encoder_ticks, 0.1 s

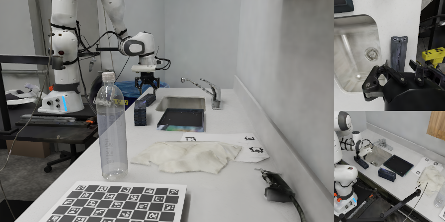R joints 35 8 -4 -152 3 160 -55, 365 216 50, -1 0 -100, -99 11 1, 76. Camera 635 -1264 387, -10 95 -28, 99 11 -1
2443,2139,2007,324,2082,3874,1421,76

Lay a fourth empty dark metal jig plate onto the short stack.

2441,2165,2009,329,2088,3893,1416,77
